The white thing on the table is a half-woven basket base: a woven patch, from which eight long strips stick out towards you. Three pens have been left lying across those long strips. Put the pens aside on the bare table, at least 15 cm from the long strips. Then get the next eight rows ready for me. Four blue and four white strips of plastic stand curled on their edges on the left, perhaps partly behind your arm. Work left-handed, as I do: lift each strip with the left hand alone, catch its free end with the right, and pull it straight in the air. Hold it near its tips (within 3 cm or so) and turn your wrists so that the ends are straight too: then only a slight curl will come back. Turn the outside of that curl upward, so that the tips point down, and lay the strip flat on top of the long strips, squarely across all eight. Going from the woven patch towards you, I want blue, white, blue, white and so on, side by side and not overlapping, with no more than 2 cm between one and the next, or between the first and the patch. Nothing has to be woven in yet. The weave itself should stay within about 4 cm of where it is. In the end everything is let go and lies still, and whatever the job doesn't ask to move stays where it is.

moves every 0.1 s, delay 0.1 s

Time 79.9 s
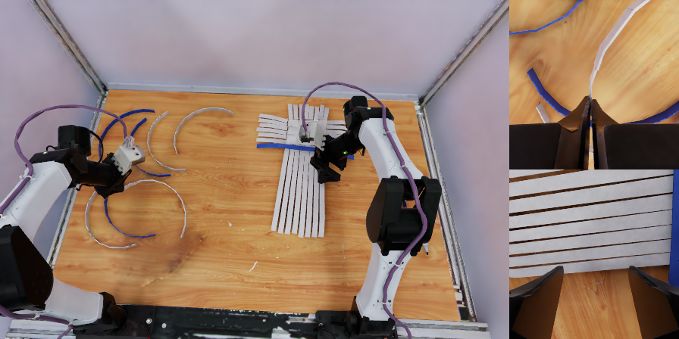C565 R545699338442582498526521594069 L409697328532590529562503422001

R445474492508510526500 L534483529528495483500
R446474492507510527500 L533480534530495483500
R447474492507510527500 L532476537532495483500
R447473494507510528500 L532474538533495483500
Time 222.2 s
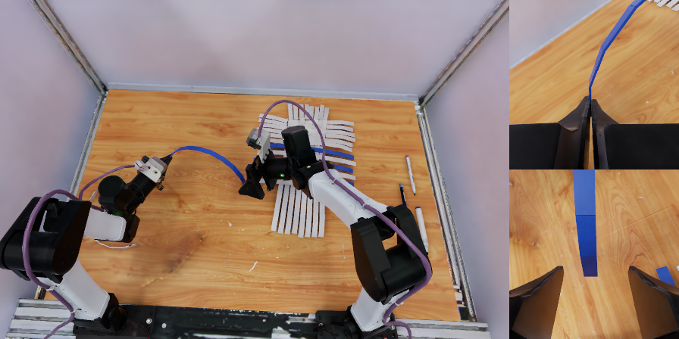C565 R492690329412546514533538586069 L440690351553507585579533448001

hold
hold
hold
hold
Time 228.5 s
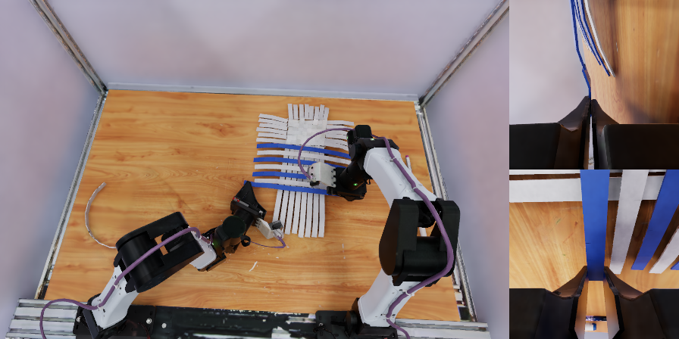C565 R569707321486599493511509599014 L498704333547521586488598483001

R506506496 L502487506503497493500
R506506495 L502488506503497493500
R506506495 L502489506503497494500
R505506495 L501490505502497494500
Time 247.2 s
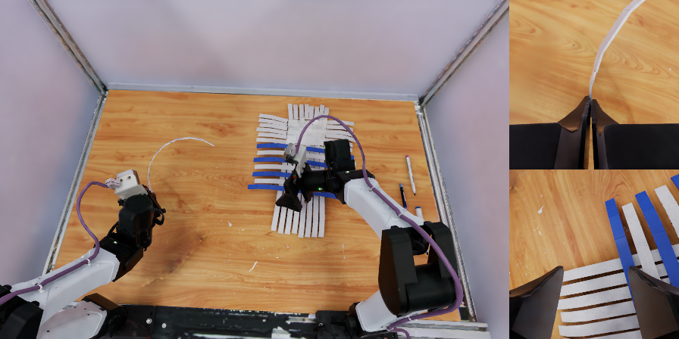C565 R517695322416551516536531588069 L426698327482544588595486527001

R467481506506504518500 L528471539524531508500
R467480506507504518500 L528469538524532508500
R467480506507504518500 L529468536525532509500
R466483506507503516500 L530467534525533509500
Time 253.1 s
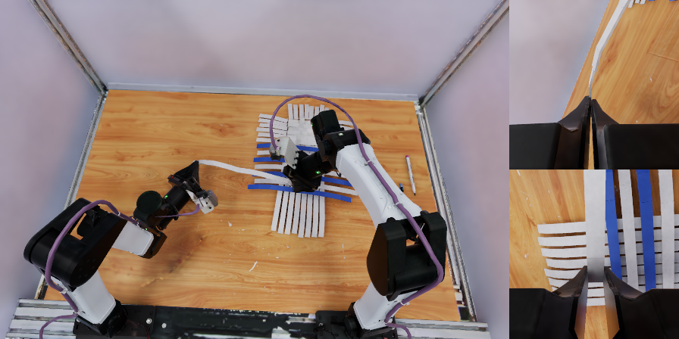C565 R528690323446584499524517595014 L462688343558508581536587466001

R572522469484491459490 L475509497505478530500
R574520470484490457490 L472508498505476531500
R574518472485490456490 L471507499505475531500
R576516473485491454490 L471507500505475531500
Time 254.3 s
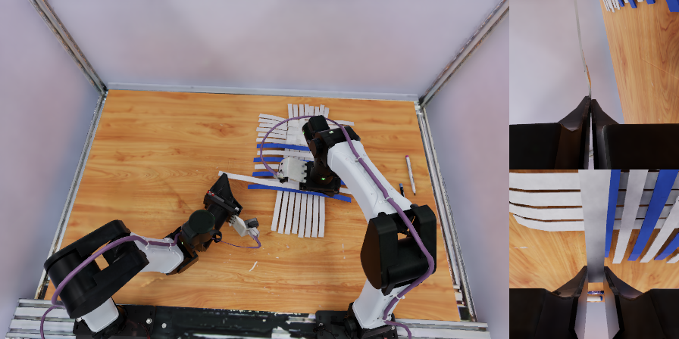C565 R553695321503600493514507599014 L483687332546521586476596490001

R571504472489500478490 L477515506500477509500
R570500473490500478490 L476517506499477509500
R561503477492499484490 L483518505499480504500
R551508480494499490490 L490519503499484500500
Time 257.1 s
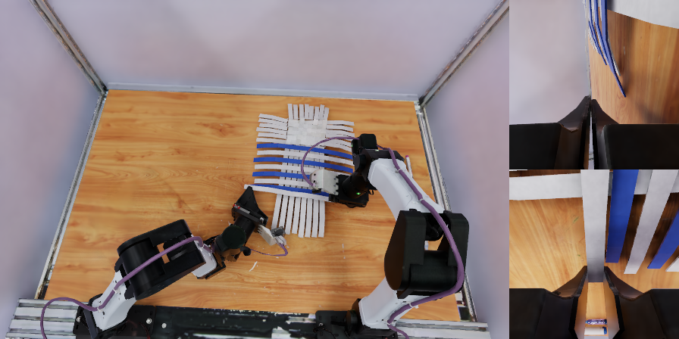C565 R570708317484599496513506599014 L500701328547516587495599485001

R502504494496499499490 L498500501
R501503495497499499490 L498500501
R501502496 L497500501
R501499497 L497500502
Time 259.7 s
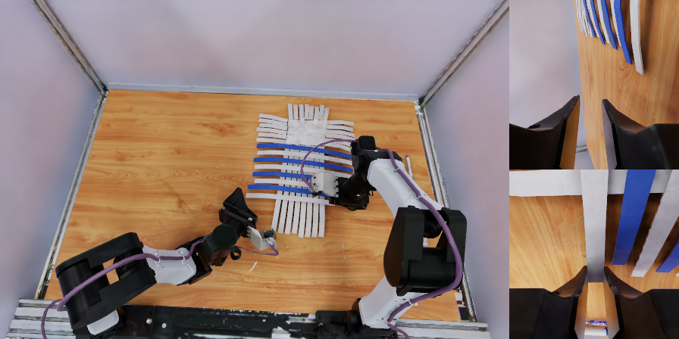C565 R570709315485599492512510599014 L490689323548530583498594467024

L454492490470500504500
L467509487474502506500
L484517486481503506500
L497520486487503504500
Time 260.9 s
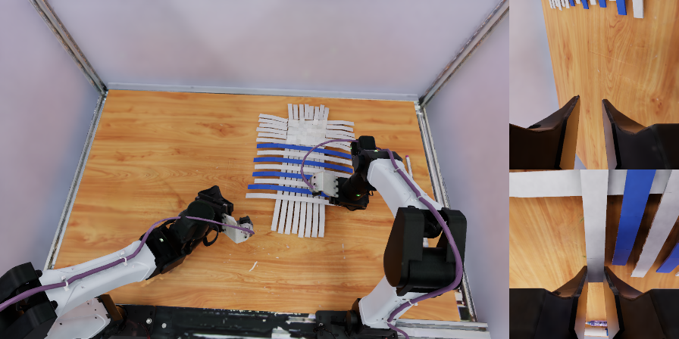C565 R570709315485599492512510599014 L477688321545553572495582443024

L502496501
L501497501
L501497501
hold
hold
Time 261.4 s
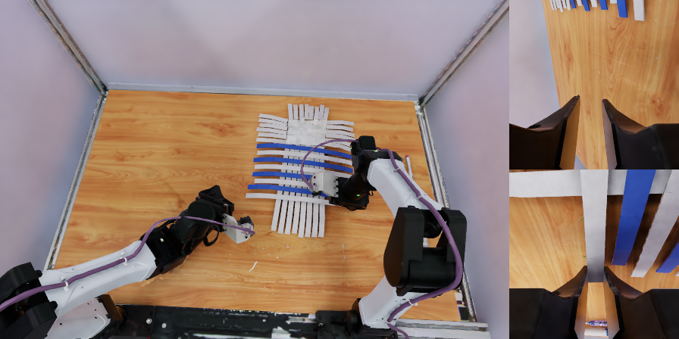C565 R570709315485599492512510599014 L477687321545553572495582443024

R500499500500500500514
R500499500500500500507
R500499500500500500506
hold
hold
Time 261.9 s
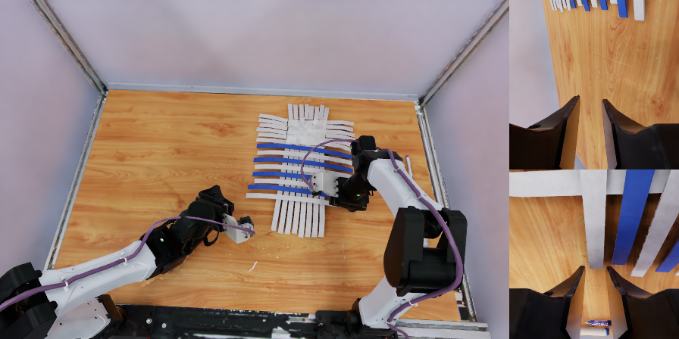C565 R570709315485599493512509599022 L477687321545553572495582443024

hold
hold
R500490500
R500481500
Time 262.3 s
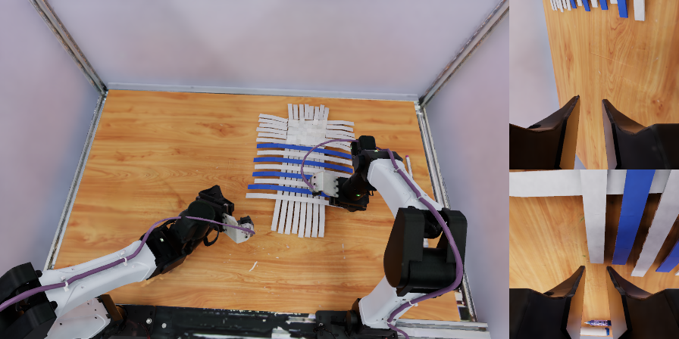C565 R570709315485599492512510599021 L477687321545553572495582443024

R512464495
R524451492
R540448482
R552451474
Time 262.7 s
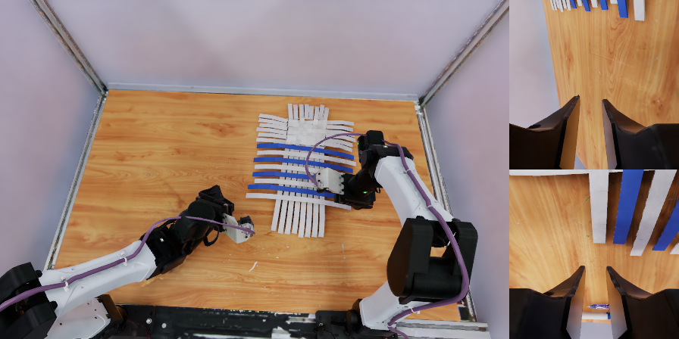C565 R573699314485599494513508599021 L477687321545553572495582443024

R549462471497498500500
R542471473495496500500
R524483482495494500500
R512492490496494500500
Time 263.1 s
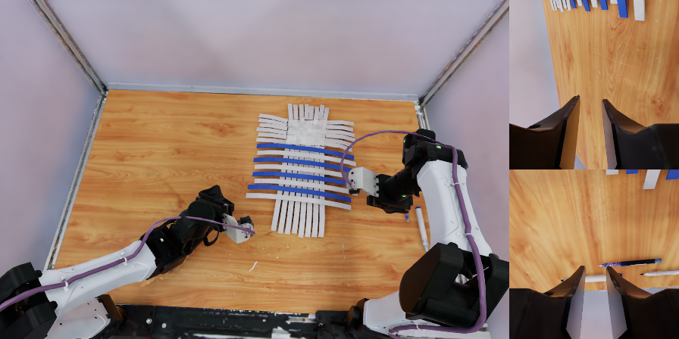C565 R589686306484599495516507598021 L477687321545553572495582443024

R505498494497495499500
R504499497498496499500
R504499499499498498500
R504499500
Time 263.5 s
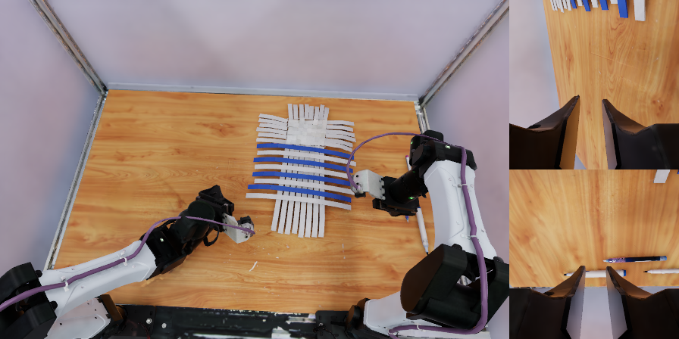C565 R589686305483598493513509599021 L478687321545553572495582443024

R504499501
R504499501
R503500501
hold
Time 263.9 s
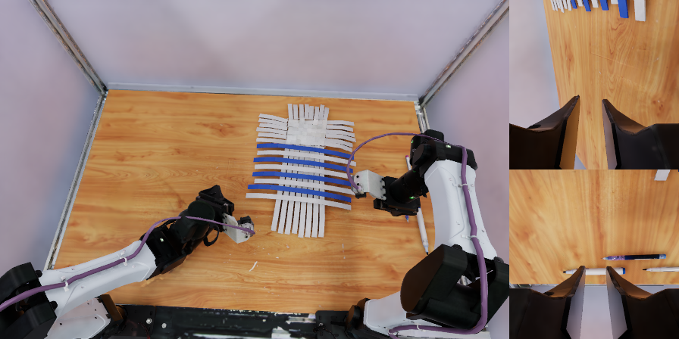C565 R590685305485599493512509599021 L478687321545553572495582443024

hold
hold
hold
hold
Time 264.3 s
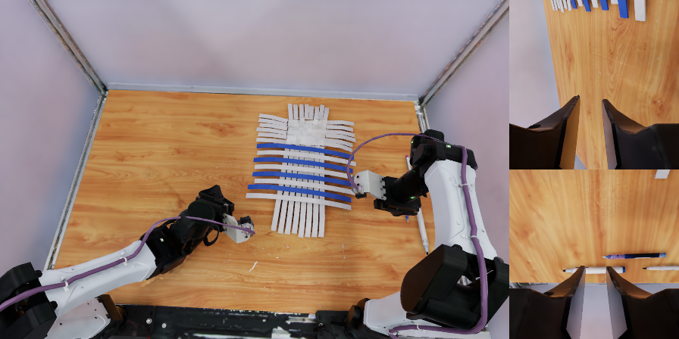C565 R590685305485599492512509599021 L478687321545553572495582443024

hold
hold
hold
hold
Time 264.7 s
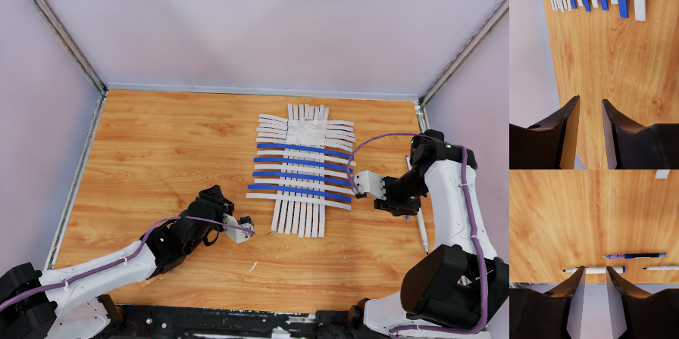C565 R590685305485599492512509599021 L478687321545553572495582443024

hold
hold
hold
hold
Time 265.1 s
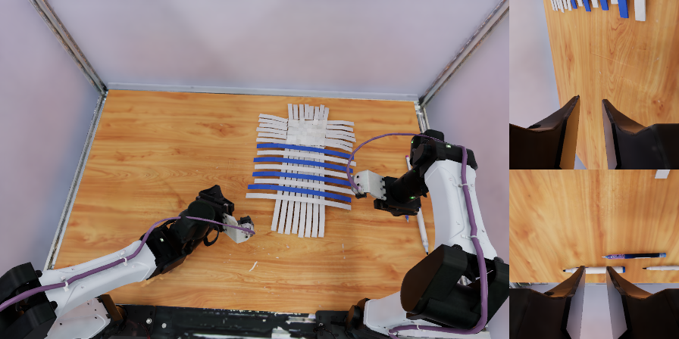C565 R590685305485599492512509599021 L478687321545553572495582443024

hold
hold
hold
hold
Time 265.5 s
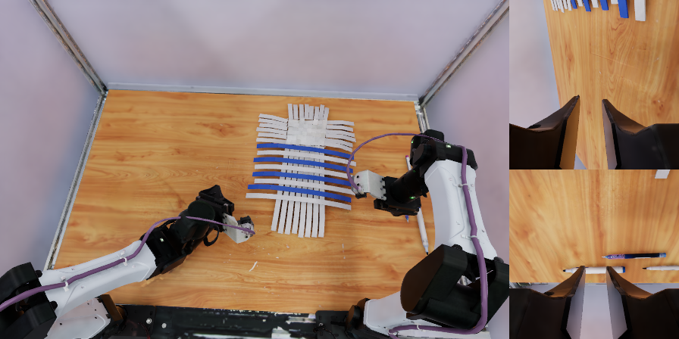C565 R590685305485599492512509599021 L478687321545553572495582443024

done
